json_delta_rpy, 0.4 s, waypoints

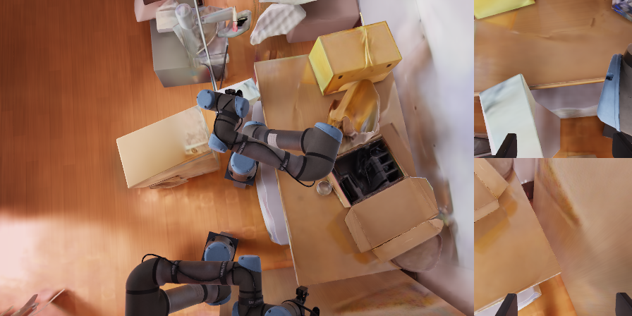R 372 -286 1218, 47 1 -88, 1 -100 0, 88. L -82 454 1084, 37 29 -88, 36 -92 -15, 88. Camera 36 -20 2498, -5 17 -98, 97 26 0

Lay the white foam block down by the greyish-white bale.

{"left": {"position": {"x": -109.6, "y": -39.8, "z": -40.5}, "rotation": {"roll": 13.8, "pitch": -2.9, "yaw": 7.3}}}
